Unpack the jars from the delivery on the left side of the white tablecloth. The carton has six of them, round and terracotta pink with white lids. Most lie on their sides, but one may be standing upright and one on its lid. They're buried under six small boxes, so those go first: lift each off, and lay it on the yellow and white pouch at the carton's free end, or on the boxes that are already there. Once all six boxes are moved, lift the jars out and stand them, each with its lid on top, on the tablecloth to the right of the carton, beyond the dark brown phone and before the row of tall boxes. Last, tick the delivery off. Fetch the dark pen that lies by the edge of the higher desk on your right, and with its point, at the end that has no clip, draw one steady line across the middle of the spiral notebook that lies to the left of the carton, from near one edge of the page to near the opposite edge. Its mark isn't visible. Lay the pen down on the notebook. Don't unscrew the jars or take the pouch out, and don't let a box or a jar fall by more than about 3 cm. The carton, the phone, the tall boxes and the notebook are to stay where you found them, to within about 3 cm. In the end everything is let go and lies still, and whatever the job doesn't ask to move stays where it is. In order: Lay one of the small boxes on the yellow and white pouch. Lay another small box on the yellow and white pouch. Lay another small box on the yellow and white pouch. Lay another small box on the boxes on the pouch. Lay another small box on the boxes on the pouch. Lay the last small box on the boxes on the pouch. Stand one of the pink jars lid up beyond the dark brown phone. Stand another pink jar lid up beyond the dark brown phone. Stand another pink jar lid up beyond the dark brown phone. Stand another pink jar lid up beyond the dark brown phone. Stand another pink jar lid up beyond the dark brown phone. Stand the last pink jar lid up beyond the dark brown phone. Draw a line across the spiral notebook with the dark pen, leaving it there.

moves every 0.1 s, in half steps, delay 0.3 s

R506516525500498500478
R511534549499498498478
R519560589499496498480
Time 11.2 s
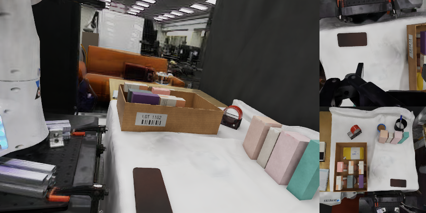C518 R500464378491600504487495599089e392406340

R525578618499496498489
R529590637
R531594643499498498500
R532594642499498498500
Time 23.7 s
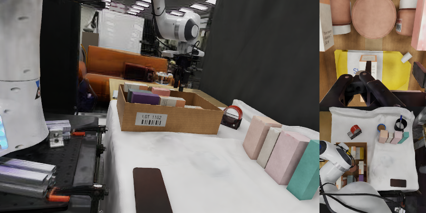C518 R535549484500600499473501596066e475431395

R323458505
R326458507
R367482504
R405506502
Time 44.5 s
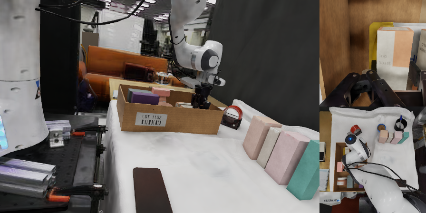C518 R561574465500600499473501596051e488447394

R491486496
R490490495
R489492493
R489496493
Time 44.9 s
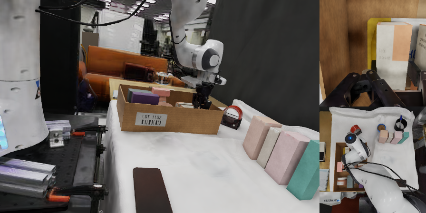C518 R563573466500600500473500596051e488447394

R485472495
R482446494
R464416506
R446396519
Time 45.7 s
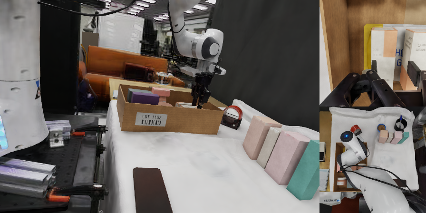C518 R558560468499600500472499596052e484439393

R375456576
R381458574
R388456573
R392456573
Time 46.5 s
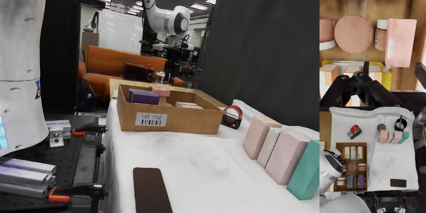C518 R520543493499600500471500596073e467427399

R515514502
R518512506
R518510506
R518510506
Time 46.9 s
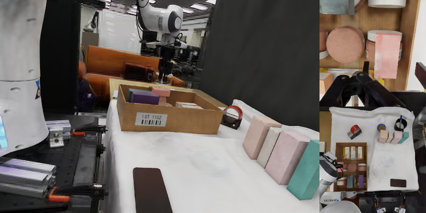C518 R514543496499600499472500596073e465426400

R516510507
R512510509
R510508508
R507506508
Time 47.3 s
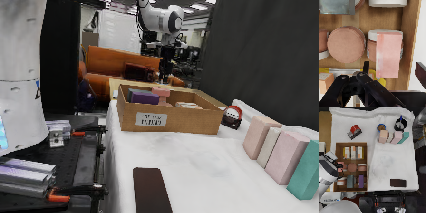C518 R514543495499600499473500596073e465426400

R506502506
R503498505
R502498503
hold
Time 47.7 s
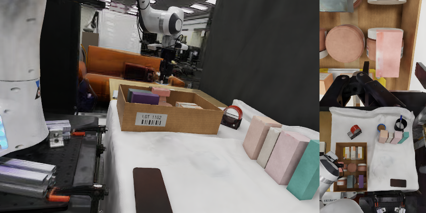C518 R515545496499600500474500597073e466427400

hold
hold
hold
R498518501498500501489
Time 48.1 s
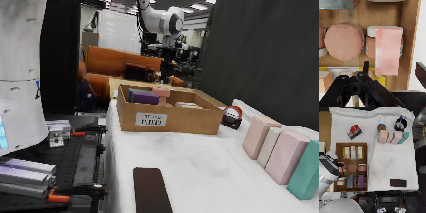C518 R516544496500600500474500596073e466428400

R498536501498500501489
R498554501498500501492
R497564502
R497564499
R498562497
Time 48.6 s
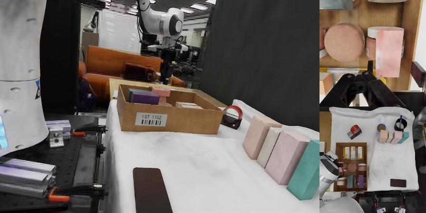C518 R516547496500600499474500596061e466429401

R501540497
R502520496
R503504498
R503496498
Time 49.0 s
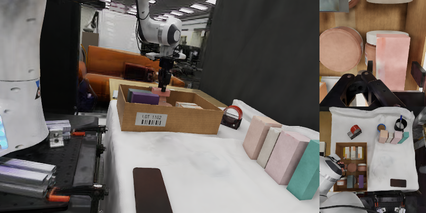C518 R515557496499600499474500596062e468433403

R503494498
R503496498
R502496496
R501496497
R500494496
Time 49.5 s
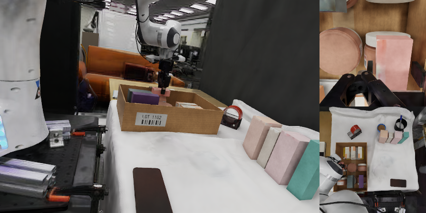C518 R515559496499600500474500596062e469434404

R498494497
R500494496
R500496496
R497498495
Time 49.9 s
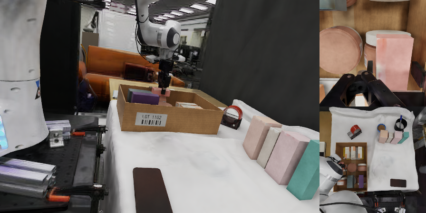C518 R515559496500600499474500596062e469434404

R497500495
R495500496
R495500496
R495500496
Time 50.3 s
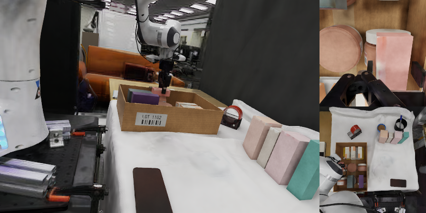C518 R516558496500600500474500596062e468434404

R496500498
hold
hold
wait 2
R500500500501500502460
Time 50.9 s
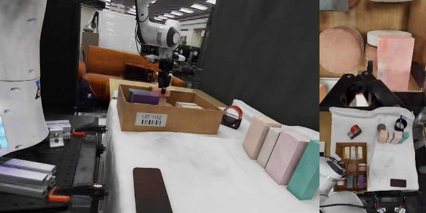C518 R515558495500600499474501596062e468433404

R500500500501500502460
R500500500501500502460
R500500500501500502460
R500500500501500502460
R500502500501500502460
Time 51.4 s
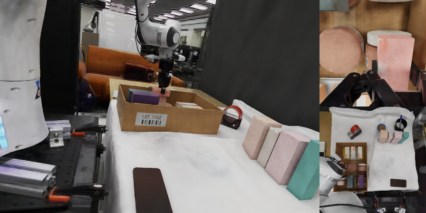C518 R515558495500600499474501596047e468433404

R500502500501500502460
R500502500501500502460
hold
hold
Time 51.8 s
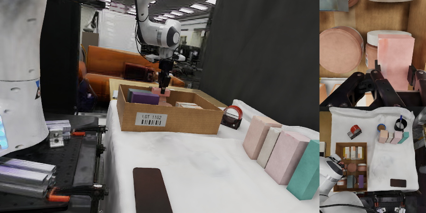C518 R515558495500600499474501597042e468433404

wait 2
R506480494
R511458487
R556460473
R598466457
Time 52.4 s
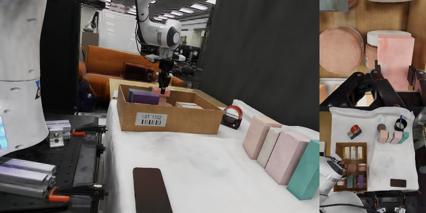C518 R515558495499600500474500597042e468433404

R636480446
R658494444
R667506452
R668516461
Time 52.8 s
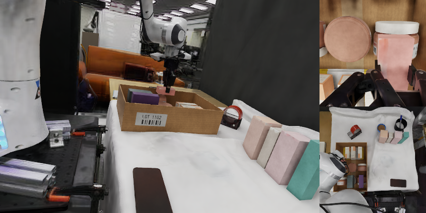C518 R521555493499600501474499597042e470432401

R637534480
R608546493
R560556506
R526558512
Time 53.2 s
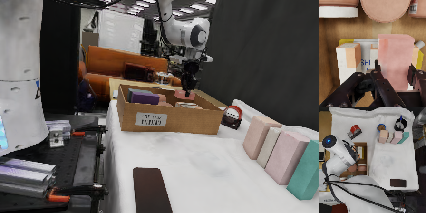C518 R548553480500600501474499597042e478436397

R509542515
R509524518
R512508521
R514500519
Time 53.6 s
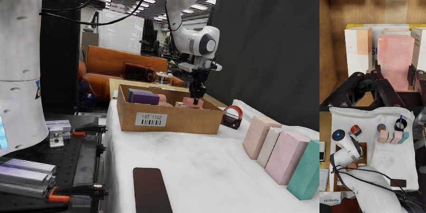C518 R556560477498600500474499597042e484443397

R513500518
R510502517
R508504514
R508506509
